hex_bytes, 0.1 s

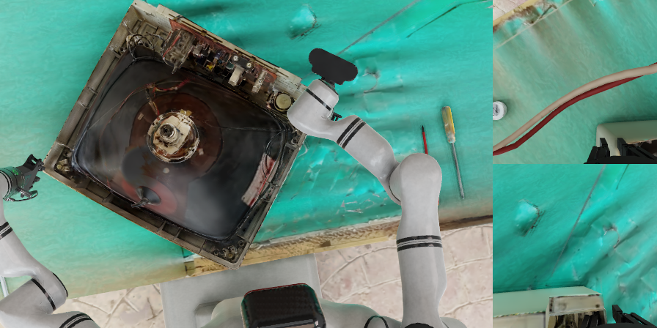R 276 1343 224, 23 97 11, 87 -16 -47, 23. L -347 1335 85, 9 98 18, 45 -20 87, 19. Camera 1449, 8 99 8, 100 -8 0

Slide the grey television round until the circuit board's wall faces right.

7F880C7F67FB7FD80BBB07E288081D7C87F7815B8A
